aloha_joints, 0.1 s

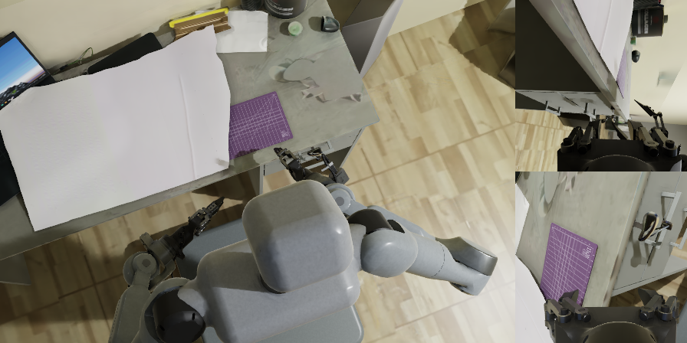R joints 83 -47 -166 142 107 24 51, 314 -149 14, 64 19 -74, -69 -28 -67, 89. L joints 96 -46 -19 -110 -96 35 20, 258 57 25, 42 -88 -20, 9 -18 98, 41. Camera -51 59 1781, 20 -7 -98, -34 -94 0
[1.671, -0.800, -0.328, -1.926, -1.683, 0.620, 0.357, 0.46, 1.453, -0.827, -2.890, 2.471, 1.873, 0.411, 0.893, 1.00]

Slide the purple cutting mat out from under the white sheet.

[1.660, -0.766, -0.299, -1.926, -1.699, 0.596, 0.362, 0.45, 1.470, -0.944, -2.905, 2.457, 1.828, 0.401, 0.932, 1.00]
